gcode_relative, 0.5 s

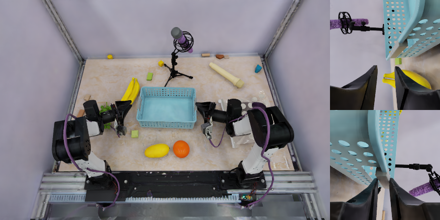R 344 -124 90, 33 92 -18, 21 12 97, 16. L 344 215 115, 38 -91 -13, -21 5 -98, 27. Camera -159 13 964, 48 3 -87, 0 -100 -3

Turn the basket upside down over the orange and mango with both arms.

T1 G91 G1 X2.6 Y-1.8 Z-0.5 A0.0 B0.0 C1.0 S10.7
T2 G91 G1 X-0.1 Y-7.2 Z-10.8 A0.3 B-0.1 C0.2 S26.1
